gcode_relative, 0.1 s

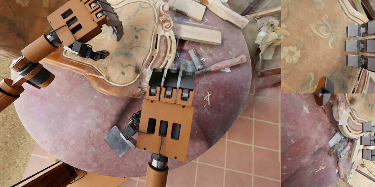R 510 82 140, 15 4 -99, -99 1 -15, 101, tips -131 -36 144, -208 -150 120, -184 -181 118, -158 -207 105. L 470 393 114, 8 0 -100, 67 74 6, 61, tips -132 57 131, -154 125 129, -129 152 129, -104 177 117. Camera 433 63 565, 11 18 -98, 87 -50 1

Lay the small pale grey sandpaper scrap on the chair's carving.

T1 G91 G1 X-0.3 Y-0.7 Z0.0 A0.1 B0.0 C0.1 S100.3
T2 G91 G1 X0.0 Y0.0 Z0.0 A0.0 B0.0 C0.0 S59.7
